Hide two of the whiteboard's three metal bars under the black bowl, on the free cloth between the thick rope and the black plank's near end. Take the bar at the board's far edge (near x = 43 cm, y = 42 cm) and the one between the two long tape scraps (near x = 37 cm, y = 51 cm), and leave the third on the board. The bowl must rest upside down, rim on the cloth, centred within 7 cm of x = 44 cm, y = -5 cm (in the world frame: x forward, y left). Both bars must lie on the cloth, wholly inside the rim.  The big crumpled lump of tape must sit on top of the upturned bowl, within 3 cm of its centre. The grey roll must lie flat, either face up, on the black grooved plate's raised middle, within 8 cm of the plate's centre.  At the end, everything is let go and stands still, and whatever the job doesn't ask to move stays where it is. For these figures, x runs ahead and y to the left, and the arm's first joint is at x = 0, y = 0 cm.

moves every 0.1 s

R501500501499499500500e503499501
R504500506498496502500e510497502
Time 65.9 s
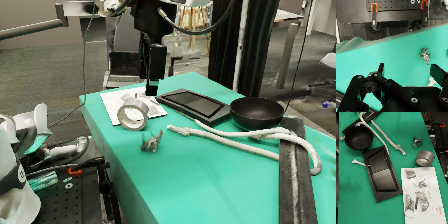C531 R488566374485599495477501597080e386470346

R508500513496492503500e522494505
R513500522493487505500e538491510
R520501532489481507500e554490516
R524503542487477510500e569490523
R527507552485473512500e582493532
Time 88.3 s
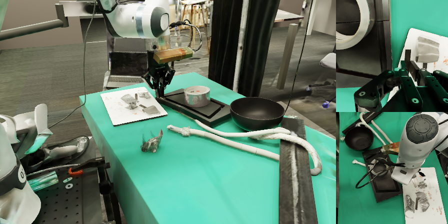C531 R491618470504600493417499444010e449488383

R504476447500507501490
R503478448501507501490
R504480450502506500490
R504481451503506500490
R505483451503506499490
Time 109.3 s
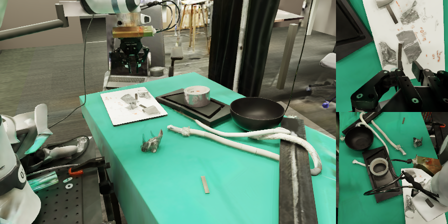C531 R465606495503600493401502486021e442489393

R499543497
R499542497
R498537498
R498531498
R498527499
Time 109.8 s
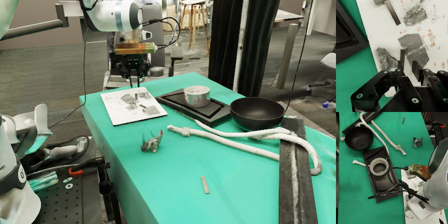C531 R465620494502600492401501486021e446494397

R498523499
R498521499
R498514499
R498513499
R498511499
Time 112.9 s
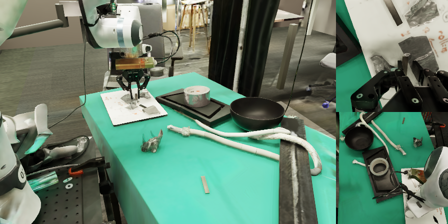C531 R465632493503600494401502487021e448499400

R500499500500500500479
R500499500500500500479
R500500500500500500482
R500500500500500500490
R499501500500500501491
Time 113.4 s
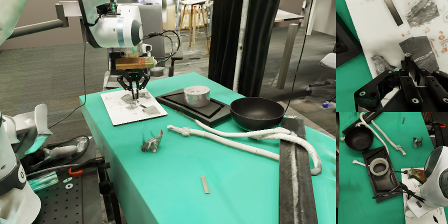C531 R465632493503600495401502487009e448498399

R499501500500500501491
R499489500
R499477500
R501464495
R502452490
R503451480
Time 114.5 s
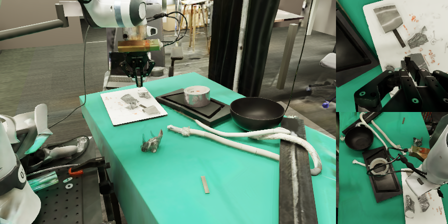C531 R472612479504600494401503488009e442484385

R508478456501499501491
R508479457
R509481458
R509482459
R510484459
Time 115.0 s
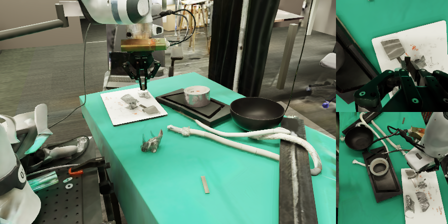C531 R477607462503600492401502489009e435477376

R511485460503499500491
R511486460503499500491
R512487461503499500491
R512488462503499500491
R513488462503499500491
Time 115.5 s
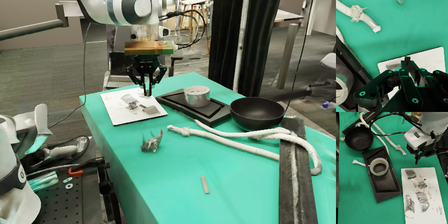C531 R482604445502600491400501490009e426472369

R514489462504498499491
R515490462504498499491
R516491462504498499491
R516492462503499499491
R516493463504499499491
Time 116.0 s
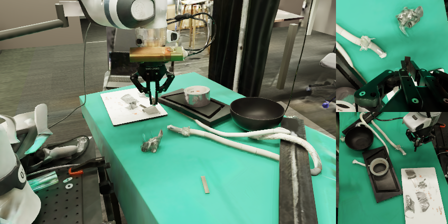C531 R488603427502600491400501491009e419470365

R516493464504498499491
R516494464504498499491
R517495464503498498491
R517496464503498498491
R518497465504498499491
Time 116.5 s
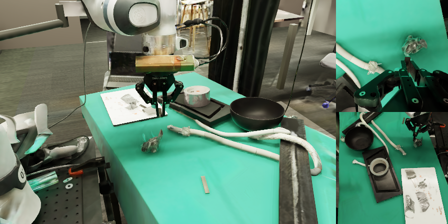C531 R494604410502600491400501492009e414469361

R518497465504498499491
R519498465504499499491
R519499465504499498491
R519500465503498498491
R520501465503498498491
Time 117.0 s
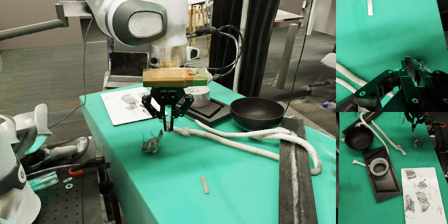C531 R500605394501600492400501493009e414468359

R520502464503498498491
R522503463502498498491
R522504462502498498491
R523507463502497498491
R524509463501497498491
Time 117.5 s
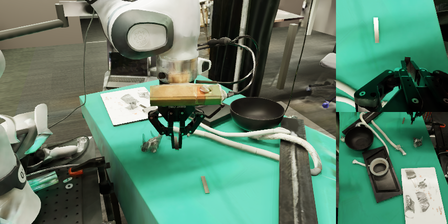C531 R505607378502600493400501495009e416468356

R523513466501497499491
R523515469501497499491
R522517474501497499491
R522518478501497499491
R520519484501497499491
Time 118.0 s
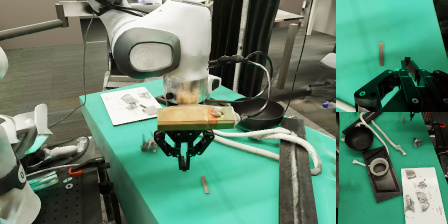C531 R508612365501600493400501495009e421469354

R519519488501497499491
R518520494501497499491
R517519498501496499491
R517514501501497499491
R517512502501497498491
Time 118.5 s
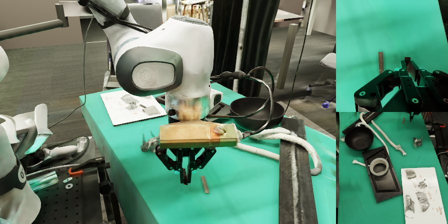C531 R509618362501600493400501494009e428470353

R517511502501497498491
R517510502501498498491
R516510502
R516511502
R516508502
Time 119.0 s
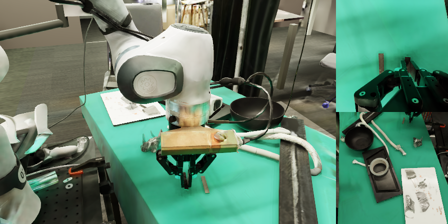C531 R509621362502600494400501493009e431471353

R516507502
R516507502
R516505502
R515504502
R515503503
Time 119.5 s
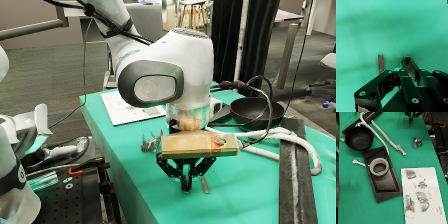C531 R509623362501600494400501493009e433472353

R516502503
R516501503
R516501503
R513502502
R509502502
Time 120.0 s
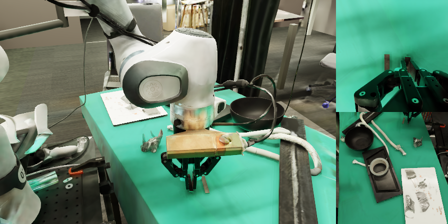C531 R513623362503600494400502492009e434472353

R504502501
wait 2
R499499500
R499498500
R499498500
R498498500
R498498500
R498498500
R498498500
R498498500
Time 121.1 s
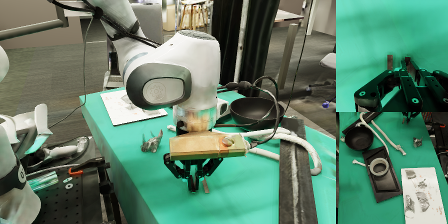C531 R514624362503600494400502492009e436473352

R498498500500500500514
R498498500500500500512
R499488502500500500512
R499478504
R502470513504500500500
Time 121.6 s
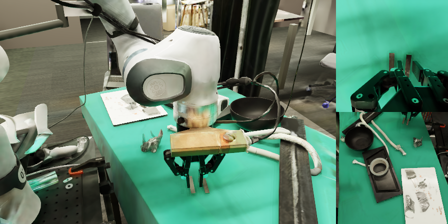C531 R515621363504600494400504492021e434472353

R506465522508500500500
R511468531512499500500
R515472536514498501500
R518479540516497501500
R520485543517497501500
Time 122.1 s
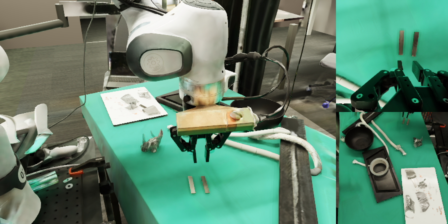C531 R519610373507599508400507494021e427470354

R522489546519497500506
R523492548520496500506
R525495549521496500507
R527498550521496500500
R528500550522496500500
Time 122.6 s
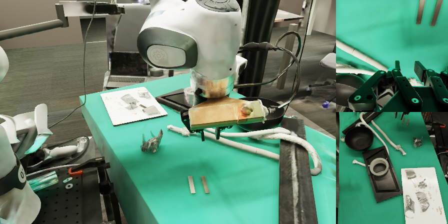C531 R526605388509595530401511495029e430471355

R529501551522496500500
R530502550522497500500
R531502550522497499500
R531503548522497499500
R531503546521497499500
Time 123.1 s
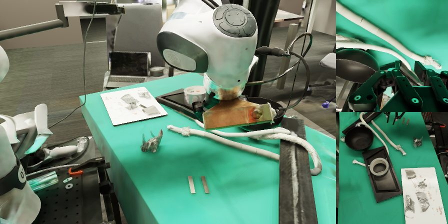C531 R534603404510585552401514496029e439474355

R529504542519497499500
R528504539517498498500
R525504535515498498500
R523504533514498499500
R521503530512498499500
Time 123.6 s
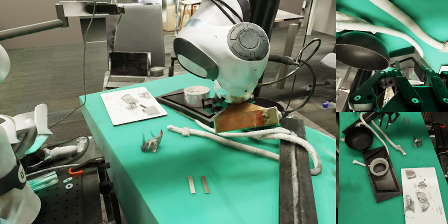C531 R541603416510576564401516497029e447478355

R520503527511498499500
R516504520509499499500
R514504518508499499500
R513504517508499499500
R511504515507499499500
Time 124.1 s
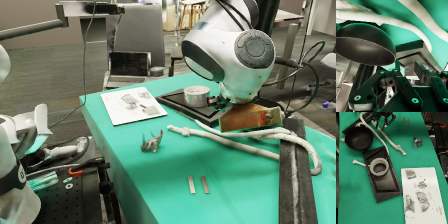C531 R544603421510572569401516498029e451481355

R511504515507499499500
R511504515507499499500
R510504514506499499500
R510504514506499499500
R510504514506499499500
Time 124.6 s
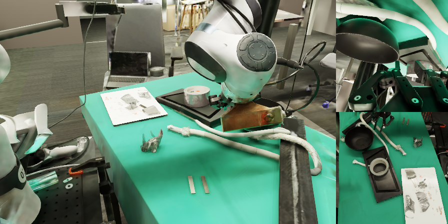C531 R546603424511570571401517498029e453482355

R509505512506499499500
R508505510505499500500
R507505508505499500500
R507504507505499500500
R506504507504499500500
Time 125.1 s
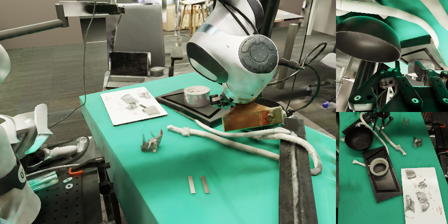C531 R547603425510569572401517498029e454483355

R506504506504499499500
R505505505503499499500
R504504503
R502503501
hold
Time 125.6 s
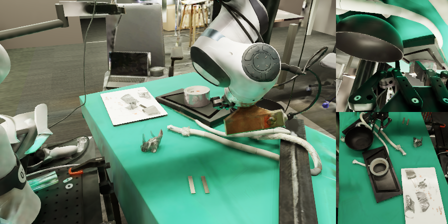C531 R548604427510566574402517498029e457484355

hold
R499498499
R499498500
R498498500
R498499500
R498499500
R498499500
R498499500
R498499500
R499505506
R500511512
R501515516
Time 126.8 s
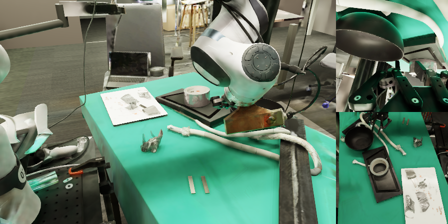C531 R548604428510566574402517497029e457485355

R504520518
R507522517
R509522516
R510518511
R511517510
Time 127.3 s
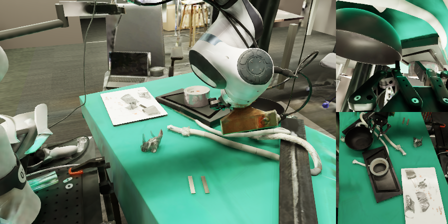C531 R547609434509566574401517497029e460487357

R511515509
R510513508
R509513509
R509513510
R508512509
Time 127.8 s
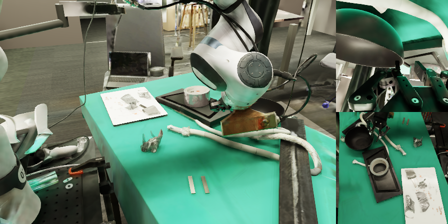C531 R547611436509566574401517497029e462489358

R508512509
R508513509
R508511507
R508510505
R508508504
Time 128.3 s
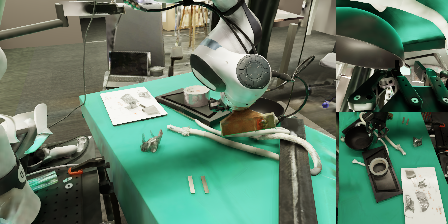C531 R548613437509566574401517497029e463490359

R508507503
R508507503
R506507503
R504505502
R503503501
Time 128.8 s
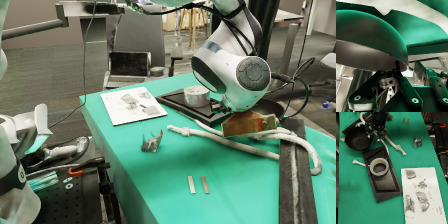C531 R549615438510567574402518498029e465492359

hold
R501498499
R500497498
R499498498
R498498499
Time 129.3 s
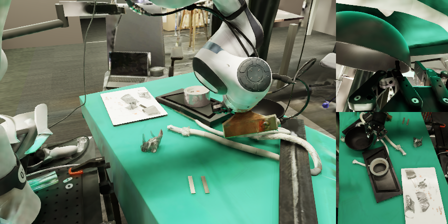C531 R550615438511567574402518498029e465493359

R498499499
R497499499
R497499499
R497499499
R497499499499500501470
R497499499499500501470
R497499499499500501473
